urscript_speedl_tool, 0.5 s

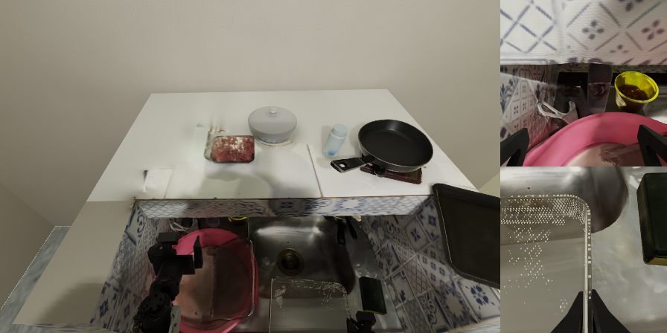R 318 859 133, 8 64 76, 99 2 -11, 7. L -198 617 293, -2 35 93, 100 0 2, 89. Base. Camera 1032, 0 72 69, 100 0 0

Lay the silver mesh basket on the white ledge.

speedl(in_tool([0.126, 0.009, -0.093, 0.11, 0.18, 0.16]), a=5) # right
rq_move(255) # right
speedl(in_tool([0.000, 0.000, 0.000, 0.00, 0.00, 0.00]), a=5) # left
rq_move(2) # left
set_base([0.000, 0.000, 0.000])
